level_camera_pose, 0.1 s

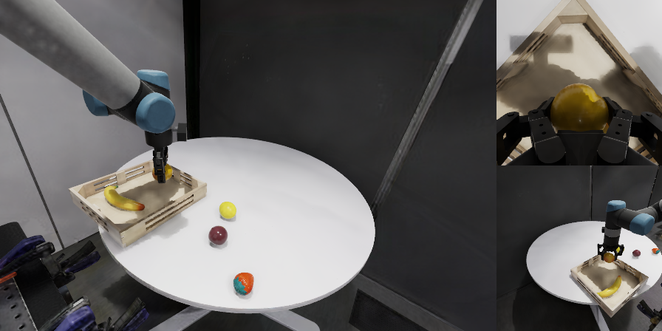R -235 371 595, 0 100 0, 23 0 -97, 54. Camera 472, 5 46 89, 99 -11 0
R441593399500600500523500403054

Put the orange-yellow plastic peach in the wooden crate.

R439595402500600500523500403015
